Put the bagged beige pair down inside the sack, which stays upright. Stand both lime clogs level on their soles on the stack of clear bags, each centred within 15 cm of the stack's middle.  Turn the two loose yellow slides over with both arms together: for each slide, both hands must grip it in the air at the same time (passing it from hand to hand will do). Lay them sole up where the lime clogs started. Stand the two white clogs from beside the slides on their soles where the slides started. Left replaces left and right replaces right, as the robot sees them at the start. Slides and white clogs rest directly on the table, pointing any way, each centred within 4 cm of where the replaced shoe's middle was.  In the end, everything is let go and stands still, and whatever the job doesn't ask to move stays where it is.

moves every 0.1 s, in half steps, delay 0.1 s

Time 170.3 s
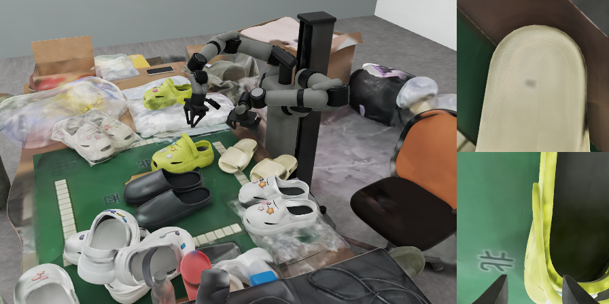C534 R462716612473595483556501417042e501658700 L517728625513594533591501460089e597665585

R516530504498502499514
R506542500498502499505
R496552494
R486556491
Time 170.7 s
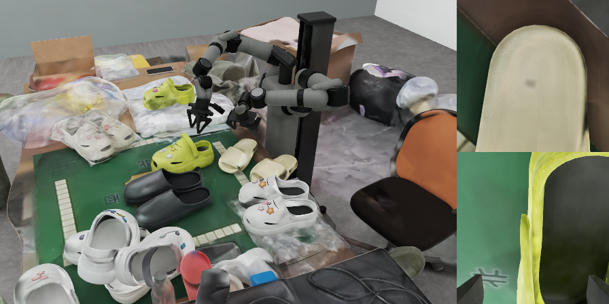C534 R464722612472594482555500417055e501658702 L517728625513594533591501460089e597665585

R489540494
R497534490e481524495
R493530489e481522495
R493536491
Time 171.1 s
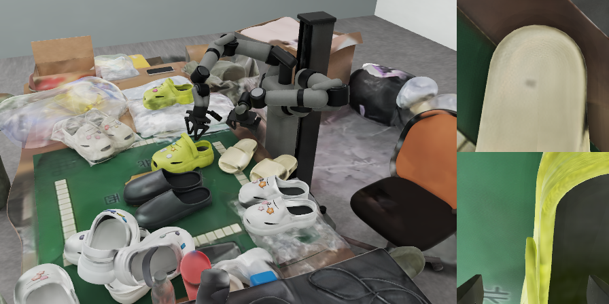C534 R461730611472594482555500416055e498662701 L517728625513594533591501460089e597665585

R499528491
R498522493
R498518493
R498516495
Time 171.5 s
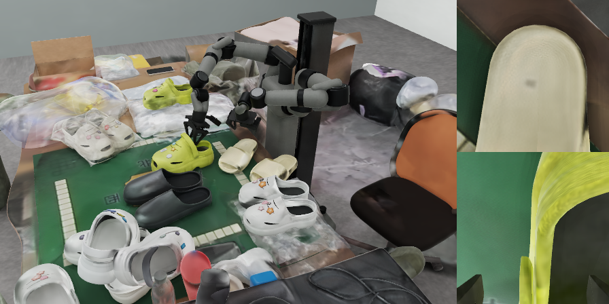C534 R461735611473595482555500417055e496665700 L517728625513594533591501460089e597665585

R498516493
R498514495
R498514495
R498514495
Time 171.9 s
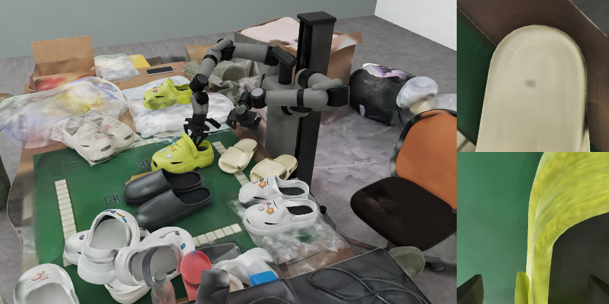C534 R460737610473595482556500417055e495666700 L517728625513594533591501460089e597665585

R498508495500500500460
R499504497500500500460
R499500497500500500460
R501502498500500500480
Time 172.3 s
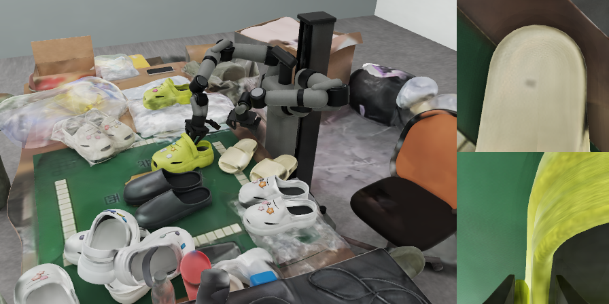C534 R460738610473595482556500417008e495666699 L517728625513594533591501460089e597665585

R499500497500500500494
R501500498500500500495
hold
hold
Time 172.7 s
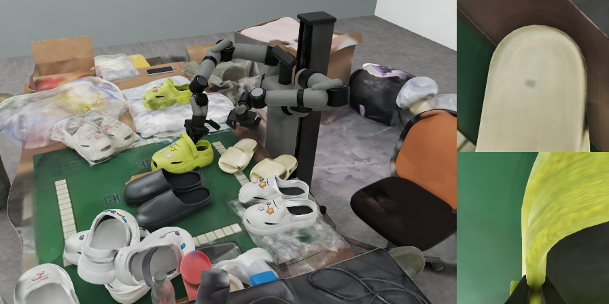C534 R460738609473595482556500417005e495666699 L517728625513594533591501460089e597665585

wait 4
R500470500
R500438500
R500402500
R501378496
R497396501
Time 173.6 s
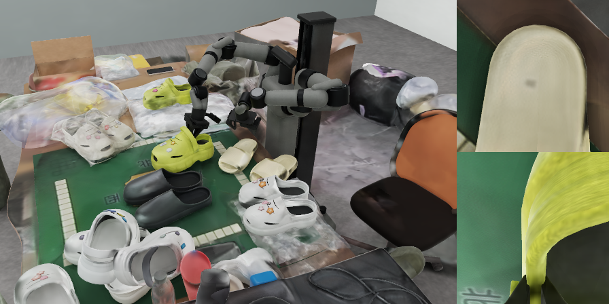C534 R461724609474595482556500417005e497663699 L517728625513594533591501460089e597665585

R497422503e509486505
R499462504e500498506
R501486503
R498498506
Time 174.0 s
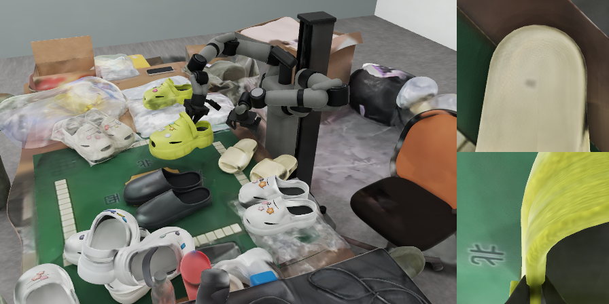C534 R461714608472594482556501417005e499660698 L517728625513594533591501460089e597665585

R498496506
R499496504
R499494504
R499494504
